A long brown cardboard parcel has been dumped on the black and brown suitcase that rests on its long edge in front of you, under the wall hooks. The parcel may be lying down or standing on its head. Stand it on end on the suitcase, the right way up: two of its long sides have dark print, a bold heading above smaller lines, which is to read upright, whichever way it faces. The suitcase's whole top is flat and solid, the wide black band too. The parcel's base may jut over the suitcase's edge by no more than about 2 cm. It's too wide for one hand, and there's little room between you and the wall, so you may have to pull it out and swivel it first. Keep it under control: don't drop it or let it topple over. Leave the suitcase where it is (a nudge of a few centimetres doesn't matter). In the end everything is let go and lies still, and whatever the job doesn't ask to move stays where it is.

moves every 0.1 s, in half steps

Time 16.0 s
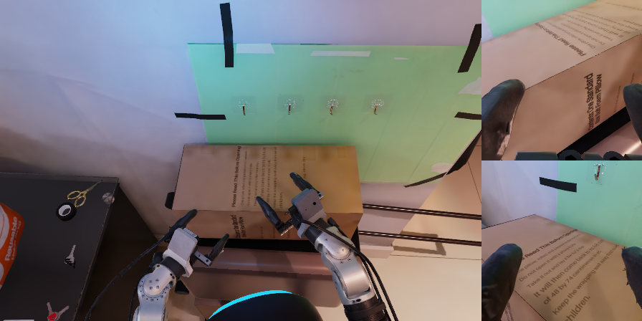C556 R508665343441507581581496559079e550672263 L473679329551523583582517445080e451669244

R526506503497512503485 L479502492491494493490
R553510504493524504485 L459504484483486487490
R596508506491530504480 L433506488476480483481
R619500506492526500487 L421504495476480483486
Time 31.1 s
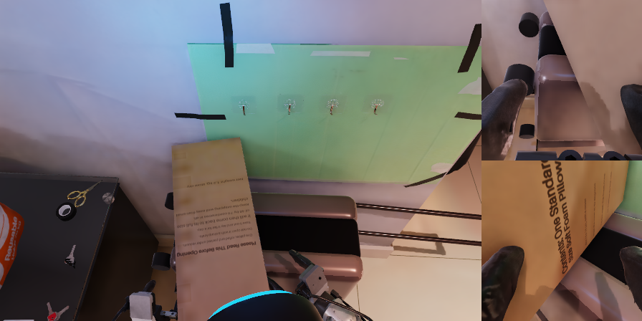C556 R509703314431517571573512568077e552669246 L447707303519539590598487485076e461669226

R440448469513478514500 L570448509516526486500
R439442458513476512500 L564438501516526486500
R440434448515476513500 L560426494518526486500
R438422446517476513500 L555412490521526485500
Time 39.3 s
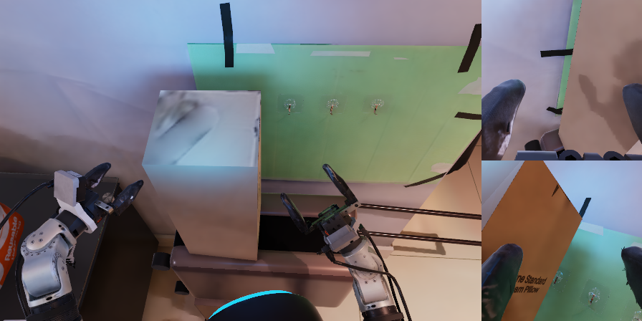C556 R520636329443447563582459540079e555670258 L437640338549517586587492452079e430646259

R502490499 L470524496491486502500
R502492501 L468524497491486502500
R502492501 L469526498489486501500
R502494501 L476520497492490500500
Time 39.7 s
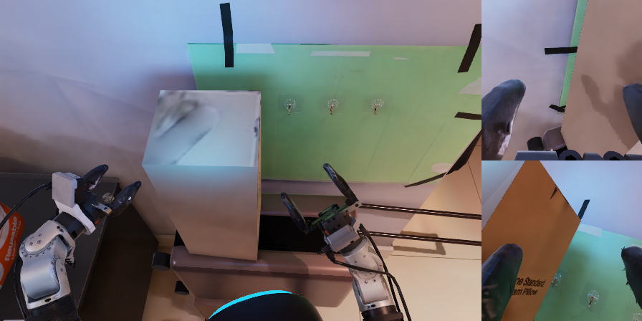C556 R520636329444446563582459539079e555670258 L435641338546519587589491455079e430646258

R502496501 L482516497494492500500
L488510499496496501500
L494504500
hold
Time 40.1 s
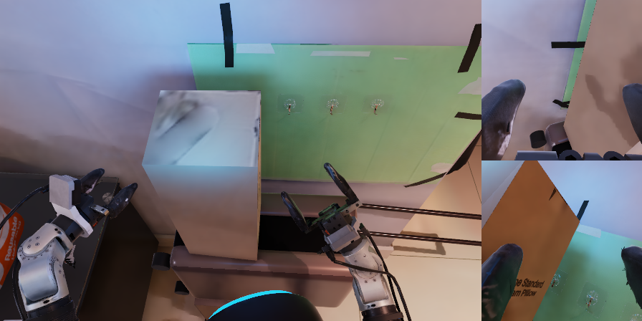C556 R520635329444446562583459539079e555670258 L433643337544521587590490458079e430646258

hold
hold
hold
hold
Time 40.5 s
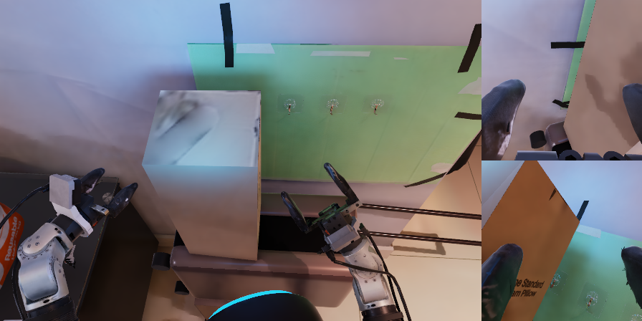C556 R520635329444446562583459539079e555670258 L433643337544521587590490457079e430646258

hold
hold
hold
hold
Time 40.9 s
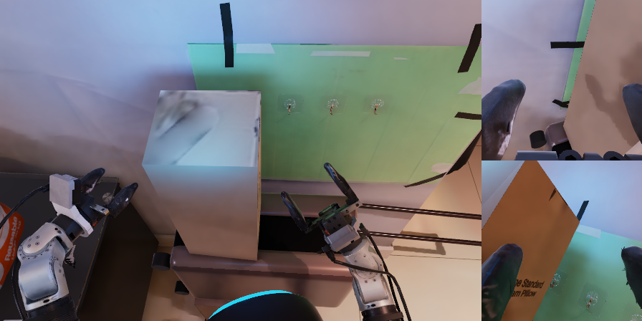C556 R520635329444446562583459539079e555670258 L433643337544521587590490457079e430646258

hold
hold
hold
hold
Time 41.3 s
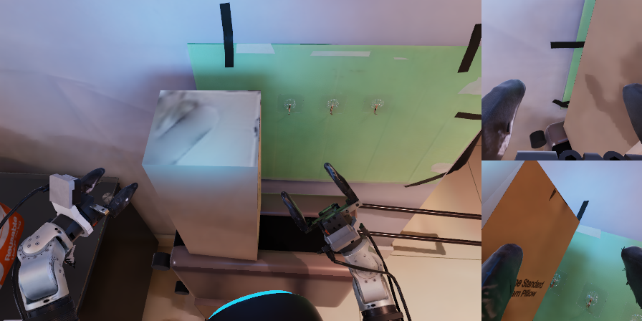C556 R520635329444446562583459539079e555670258 L433643337544521587590490457079e430646258

done
